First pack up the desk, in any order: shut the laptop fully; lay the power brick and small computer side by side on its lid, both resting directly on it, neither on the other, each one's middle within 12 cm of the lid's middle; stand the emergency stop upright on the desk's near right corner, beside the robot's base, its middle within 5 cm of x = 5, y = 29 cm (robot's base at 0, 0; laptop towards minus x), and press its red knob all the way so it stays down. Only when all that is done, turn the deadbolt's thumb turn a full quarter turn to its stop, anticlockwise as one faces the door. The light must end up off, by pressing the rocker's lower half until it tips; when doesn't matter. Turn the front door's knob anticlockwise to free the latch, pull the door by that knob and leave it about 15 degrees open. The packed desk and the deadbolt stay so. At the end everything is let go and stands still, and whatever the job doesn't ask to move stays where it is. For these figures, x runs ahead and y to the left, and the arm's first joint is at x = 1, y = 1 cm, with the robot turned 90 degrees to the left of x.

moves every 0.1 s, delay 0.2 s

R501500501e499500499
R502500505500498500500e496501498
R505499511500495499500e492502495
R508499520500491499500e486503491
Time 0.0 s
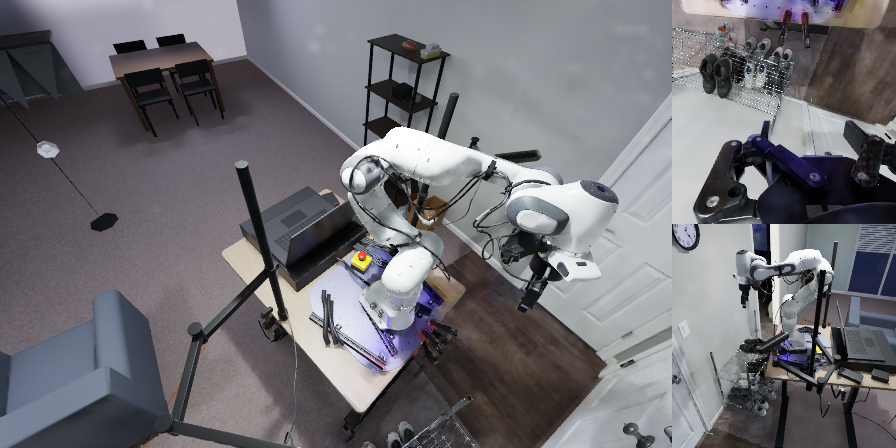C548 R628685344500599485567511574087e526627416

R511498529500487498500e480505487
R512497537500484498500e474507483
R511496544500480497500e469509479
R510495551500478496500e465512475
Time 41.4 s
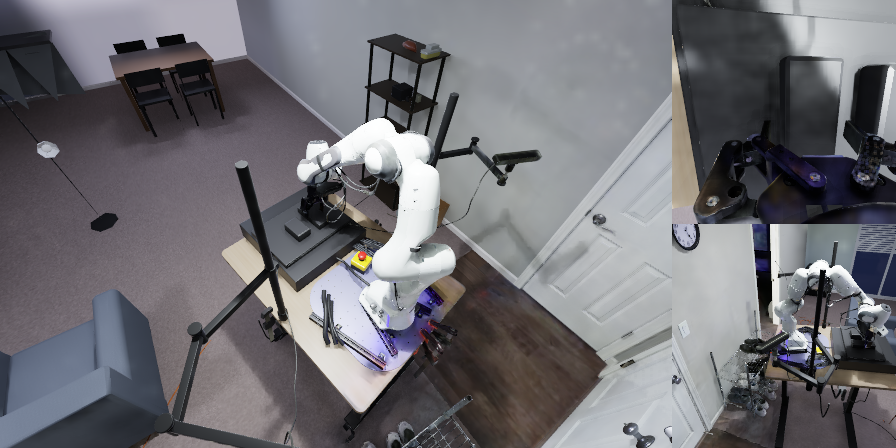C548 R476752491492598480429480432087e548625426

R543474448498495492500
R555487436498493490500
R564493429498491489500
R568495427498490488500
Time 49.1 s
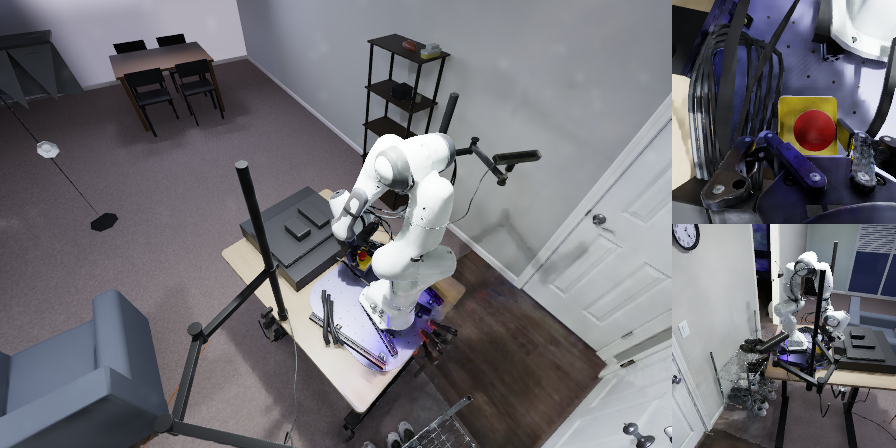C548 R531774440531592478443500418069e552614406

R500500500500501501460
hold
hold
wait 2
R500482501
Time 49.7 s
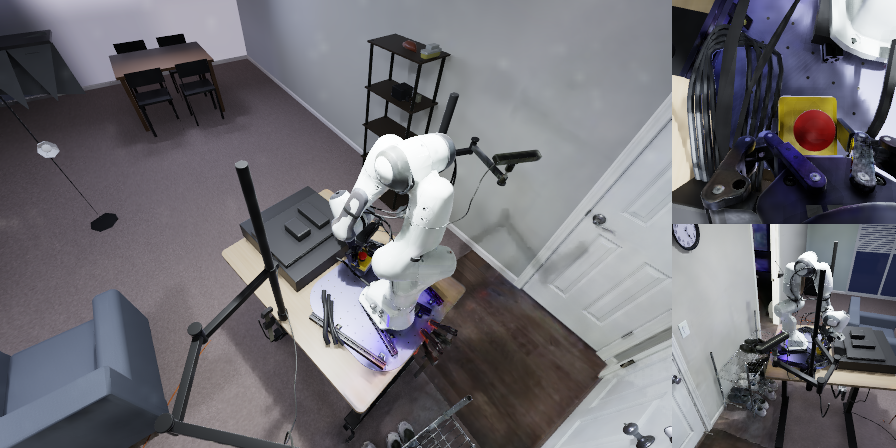C548 R531774440531592478443500418069e552614405

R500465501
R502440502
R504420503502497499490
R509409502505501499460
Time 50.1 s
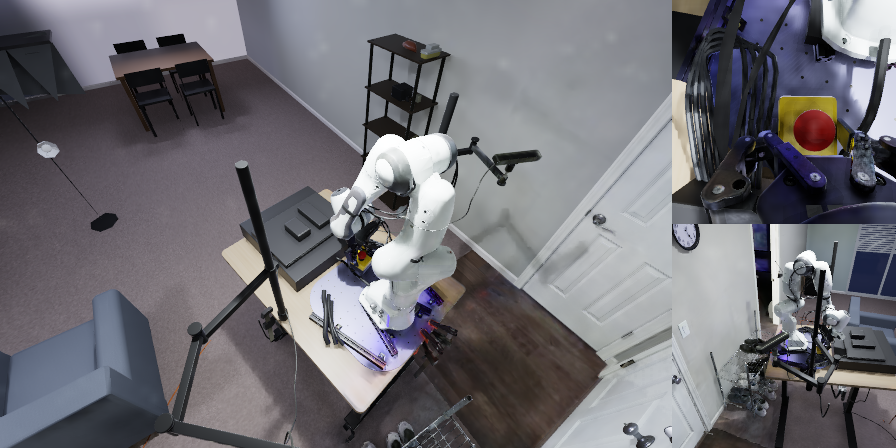C548 R530771439528593475439497420068e552613399

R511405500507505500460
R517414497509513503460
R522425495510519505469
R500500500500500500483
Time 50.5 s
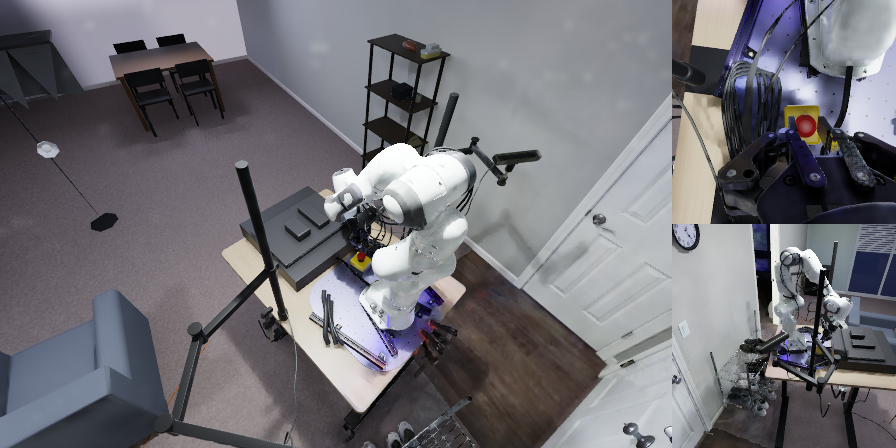C548 R533746440528593477435501424024e554611371

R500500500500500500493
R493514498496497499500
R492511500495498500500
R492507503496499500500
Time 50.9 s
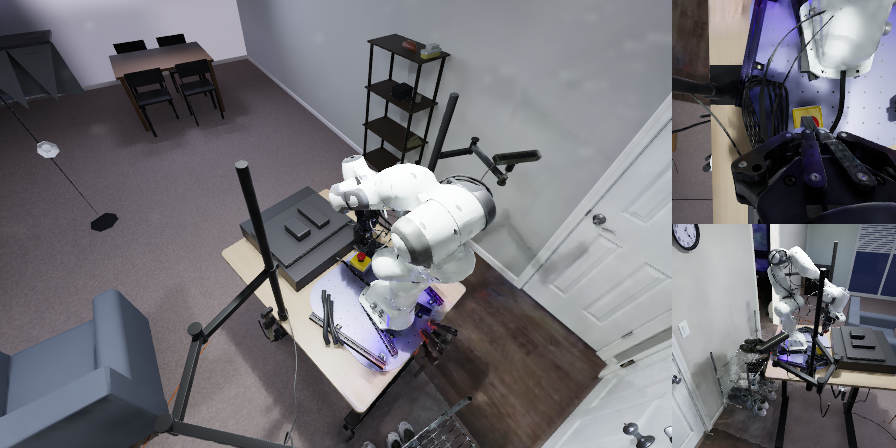C548 R537735440524595483428506431000e556615352

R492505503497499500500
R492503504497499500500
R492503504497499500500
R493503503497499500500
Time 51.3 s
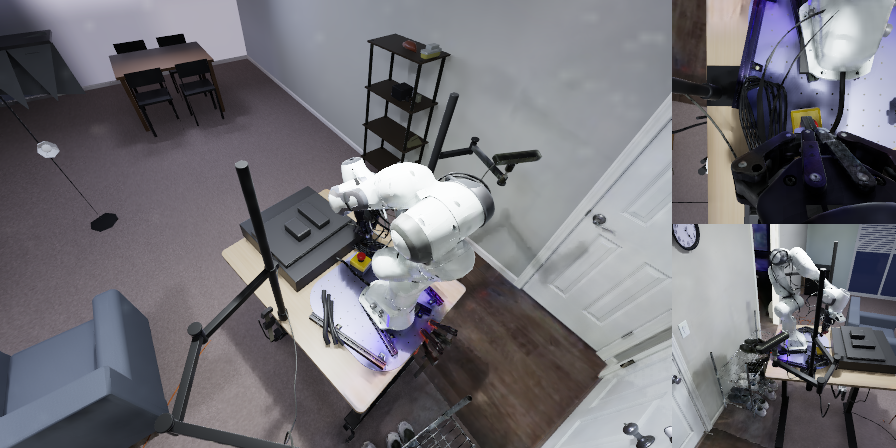C548 R537736440525595482429505430000e556615353

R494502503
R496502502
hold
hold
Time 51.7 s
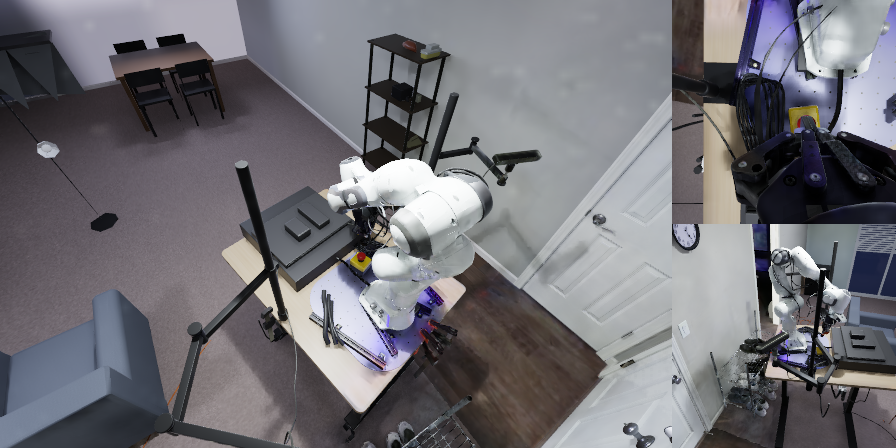C548 R535737440524595480429503429000e556614356

R503499500
R505498500
R504498500
R503498499
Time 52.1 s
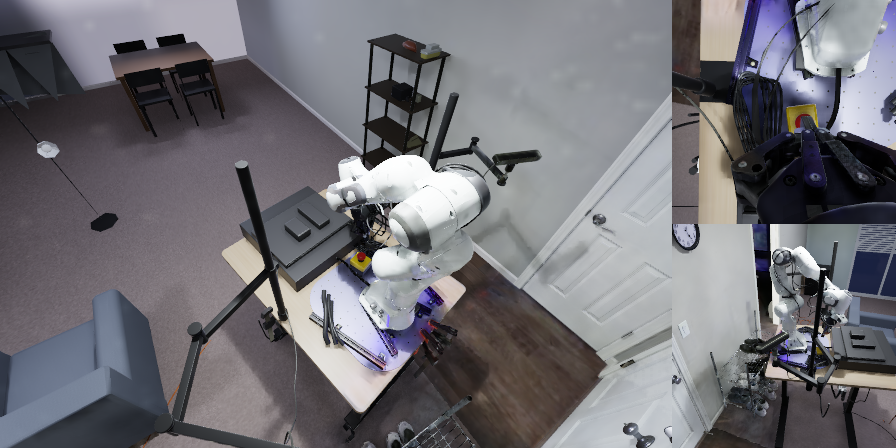C548 R534737441524595479429502429000e556613359

R503498499
R502498499
R502498499
R497508500499498500540
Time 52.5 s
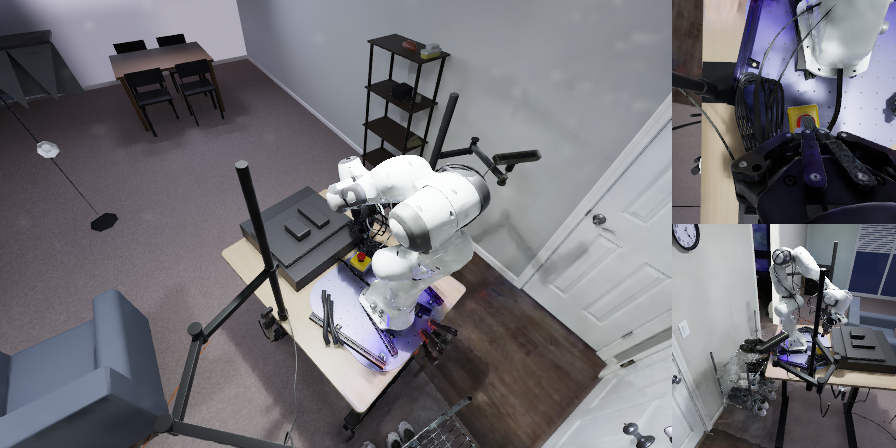C548 R534737441525595479429503429000e556613359

R493519501498495500540
R486533503496492499540
R480546503494490499540
R476554503492490499540
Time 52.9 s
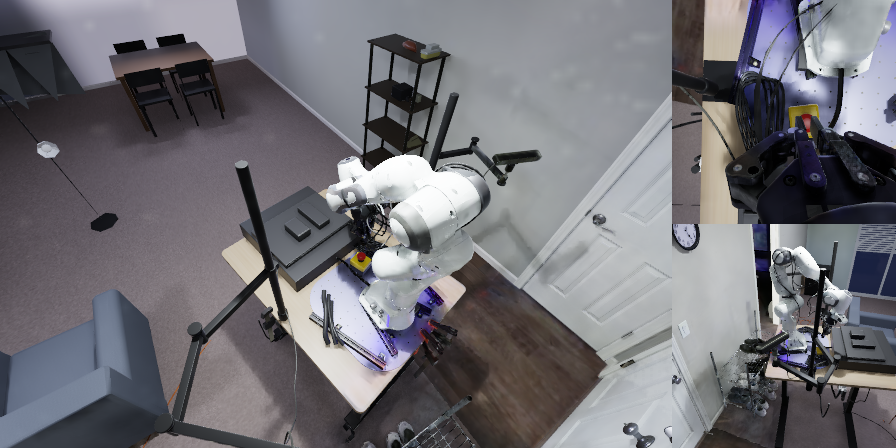C548 R534738441525595480431503428020e556613361

R473557503490490500540
R474549504491492500535
R476541505491494501522
R482528505493497501509
